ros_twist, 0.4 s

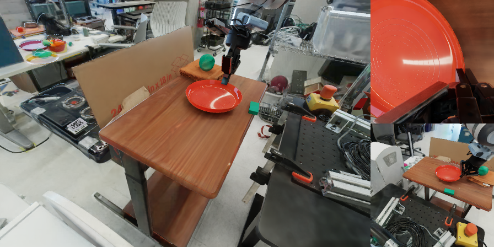R 577 -71 55, -2 37 -93, 1 -93 -37, 3. Camera 381 510 347, 39 -66 -64, -83 -56 6

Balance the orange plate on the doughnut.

twist: {linear: {x: -0.001, y: 0.000, z: 0.001}, angular: {x: 0.00, y: 0.00, z: -0.01}}
gripper: {position: 0.000}
